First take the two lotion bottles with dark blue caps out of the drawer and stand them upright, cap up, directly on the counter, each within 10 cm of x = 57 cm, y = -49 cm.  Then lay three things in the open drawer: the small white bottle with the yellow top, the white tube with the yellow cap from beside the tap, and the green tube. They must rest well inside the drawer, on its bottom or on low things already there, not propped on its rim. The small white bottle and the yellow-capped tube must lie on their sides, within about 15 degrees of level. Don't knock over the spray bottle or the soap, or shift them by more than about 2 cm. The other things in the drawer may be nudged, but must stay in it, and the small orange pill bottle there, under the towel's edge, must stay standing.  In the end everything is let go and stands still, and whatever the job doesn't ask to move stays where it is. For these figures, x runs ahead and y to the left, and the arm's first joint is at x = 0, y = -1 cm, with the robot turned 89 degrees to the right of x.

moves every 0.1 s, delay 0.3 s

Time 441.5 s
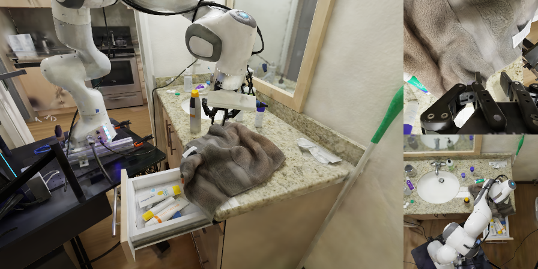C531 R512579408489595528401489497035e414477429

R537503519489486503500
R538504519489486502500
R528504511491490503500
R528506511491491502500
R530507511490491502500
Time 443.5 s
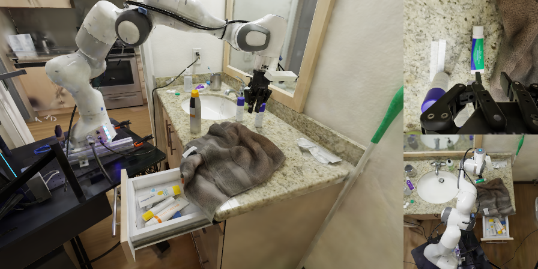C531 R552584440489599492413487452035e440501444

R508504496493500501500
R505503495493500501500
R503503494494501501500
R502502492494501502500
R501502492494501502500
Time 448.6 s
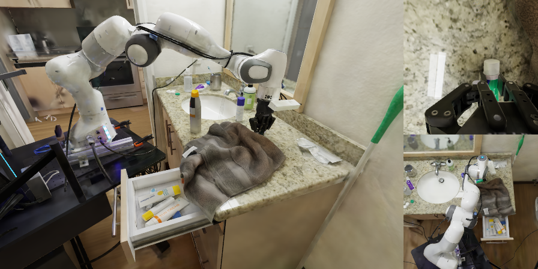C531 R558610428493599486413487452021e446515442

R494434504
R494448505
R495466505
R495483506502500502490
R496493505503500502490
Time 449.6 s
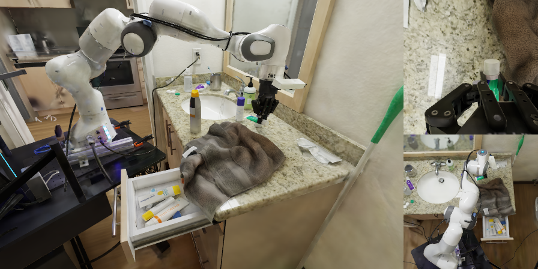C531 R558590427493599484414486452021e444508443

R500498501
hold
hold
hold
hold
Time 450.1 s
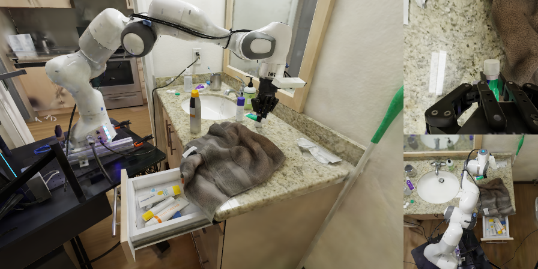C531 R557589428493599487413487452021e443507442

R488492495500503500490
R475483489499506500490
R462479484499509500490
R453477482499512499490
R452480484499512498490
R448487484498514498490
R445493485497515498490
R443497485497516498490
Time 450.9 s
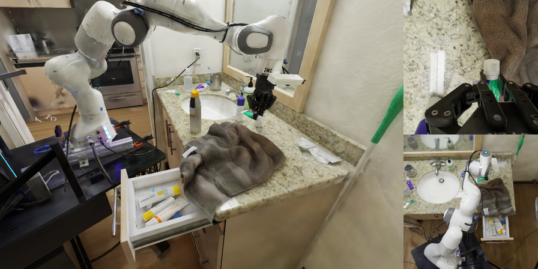C531 R550583423491599488410487458021e438499440

R454499489498512498490
R453501487498513497490
R452502485498515497490
R448503482497517496490
R458501486497514497490
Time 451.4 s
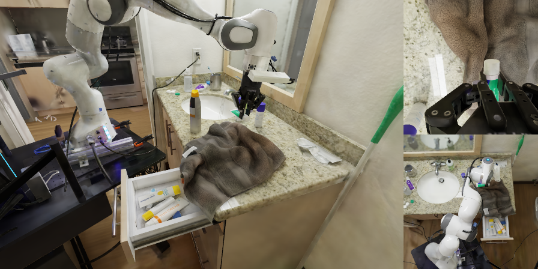C531 R534580417489599490404487474021e426484437

R457501486497515496490
R456501486498516496490
R452502484498518496490
R449502481498520495490
R447502481498521495490
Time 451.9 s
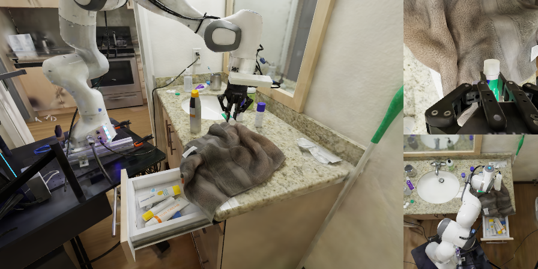C531 R522581412489599490401488489021e417476437

R450502483498520495490
R450502484498520495490
R450502484498521495490
R455501486498519495490
R454501485497520495490
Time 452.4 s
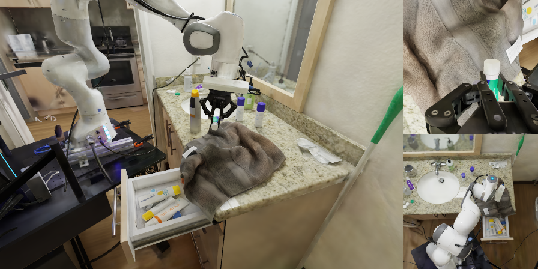C531 R504583404489599493401490514021e406469439

R453501484497522494490
R458501486498519494490
R456503486498520494490
R455503485498522494490
R461503488498519495490
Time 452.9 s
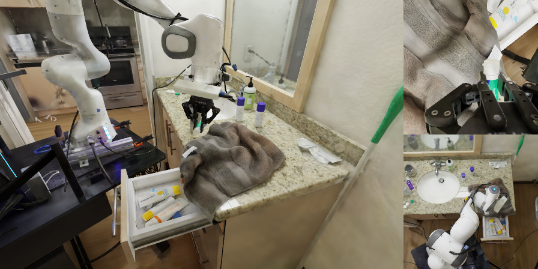C531 R489584398491599496407493537021e397465441

R459505487498520495490
R458507486498521495490
R463507488498519495490
R462511487498520495490
R461514487498521494490
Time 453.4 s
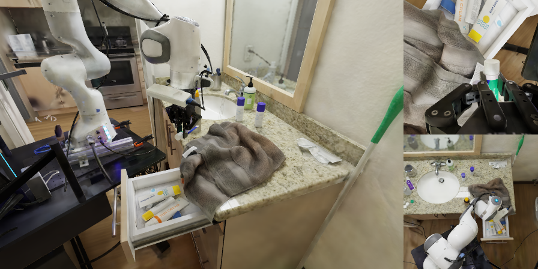C531 R475586392493600498418495558021e390462443

R465514489498519495490
R464519489498519495490
R465522489498519495490
R466524489498518495490
R466528489499518496490
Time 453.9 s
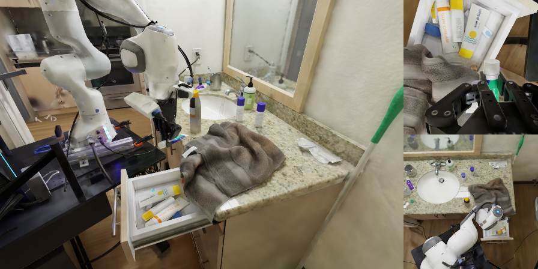C531 R464591388496600500432497573021e386461444

R467531489499518496490
R471532489499517496490
R474536489499516497490
R476540490499516497490
R482534492499513498490
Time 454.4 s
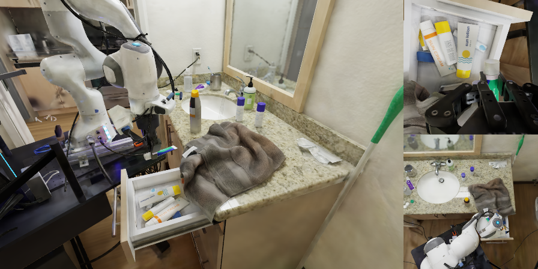C531 R451602383499600501450499587021e385461441

R485536493499510498490
R488537493498509498490
R492539495498507498490
R494541496498504499490
R496531497498503499490
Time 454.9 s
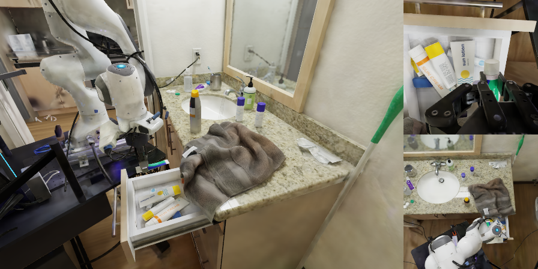C531 R444614380501600502462499593021e389463435

R498527497
R500523497
R502520496
R502518496
R502517496
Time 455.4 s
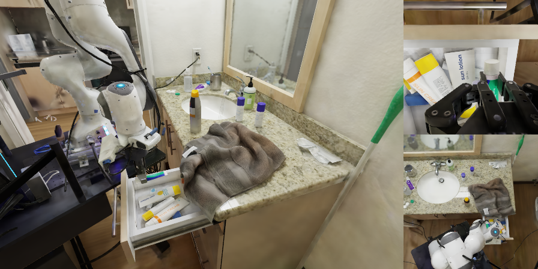C531 R442626380502600501467499594021e397468427

R502515495
R502513495
R503512496
R503511496
R502511496
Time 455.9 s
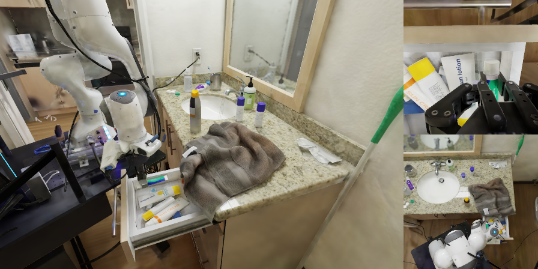C531 R442632380502600501468499595021e400471424

R502509496
R501507496
R502504496
R502502496
R502501496
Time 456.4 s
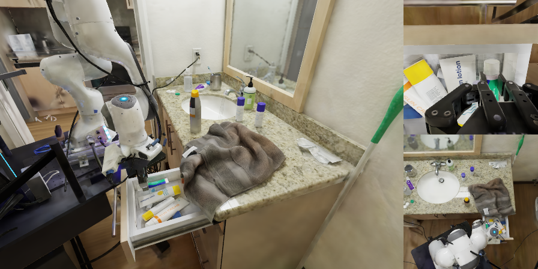C531 R442635380501600501468499595021e402473421

R501501497
R501502498
hold
hold
hold
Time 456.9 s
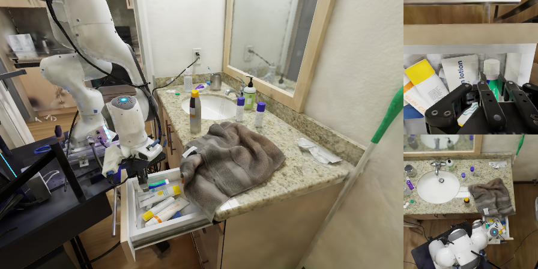C531 R442635379503600500467501595021e402474421

hold
hold
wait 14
R499499500500500500514
R499499500500500500514
R500499500500500500514
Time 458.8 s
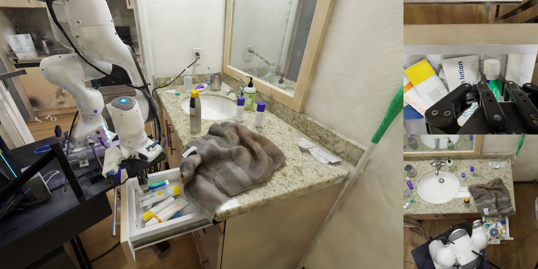C531 R442636379503600500467501595021e403474420

R500498500500500500507
hold
hold
hold
hold
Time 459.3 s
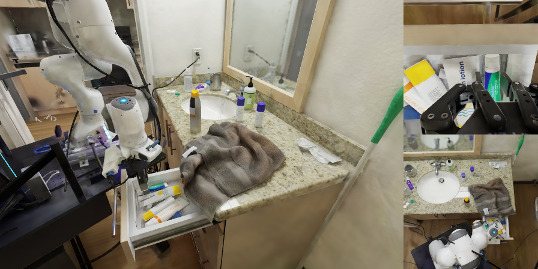C531 R442636379503600500467501595035e402474421

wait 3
R499493500
R499486500
R499476500
R498467501
R497456501501500501510
R496447501501500501510
R496437502500500501523
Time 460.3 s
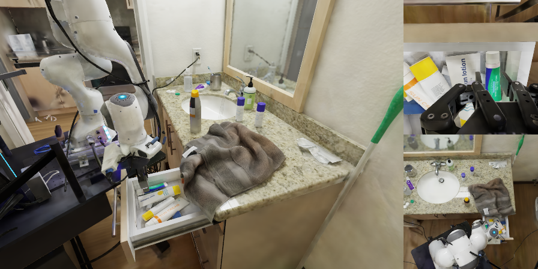C531 R443631379504600500467502594035e399471424

R495430502500500501515
R494426503499500502527
R494425503499500502518
R493425502499500502528
R493426501499501502523
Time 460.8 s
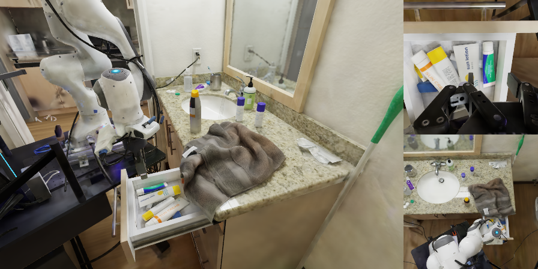C531 R444610379505600501467500594060e386463438

R494448499499501502514
R496469497498501503500
R496489496499501503500
R497499496499501504500
R497503496500501504500
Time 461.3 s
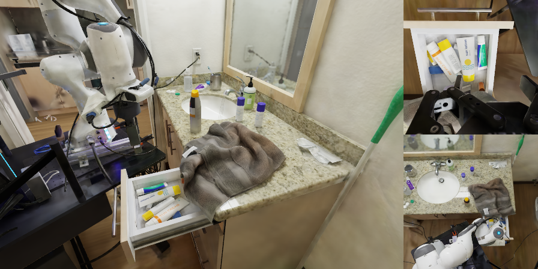C531 R443586380506600501466501594089e372458452

R498503495499501504500
R500502495500501503500
R502501496
R503501497
R503500497
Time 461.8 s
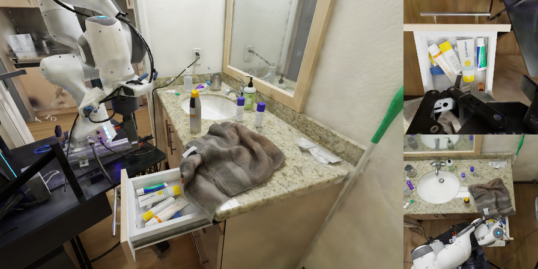C531 R441585380504600500466501594089e371458454

R502500498
hold
hold
hold
hold
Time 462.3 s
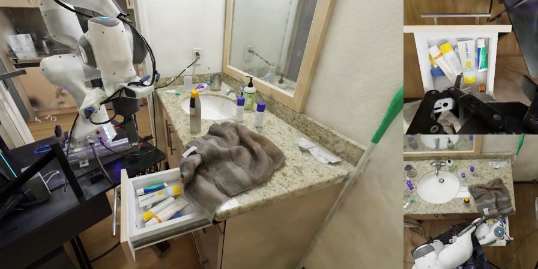C531 R442586379502600501467500594089e372458453

hold
hold
hold
hold
hold
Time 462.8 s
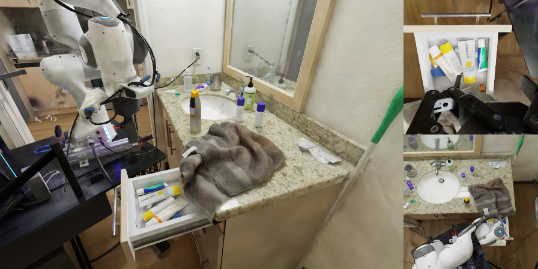C531 R442586379502600501467500594089e372458452

hold
hold
hold
hold
hold
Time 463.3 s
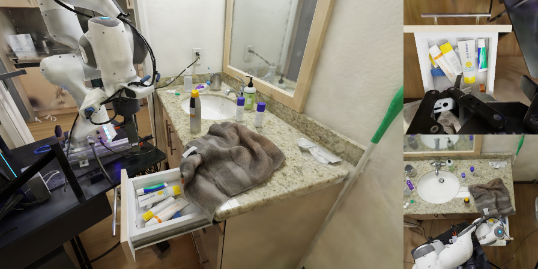C531 R442586379502600501467500594089e372458452

hold
hold
hold
hold
hold
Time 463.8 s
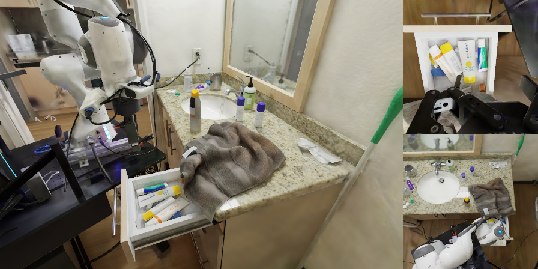C531 R442586379502600501467500594089e372458452

done
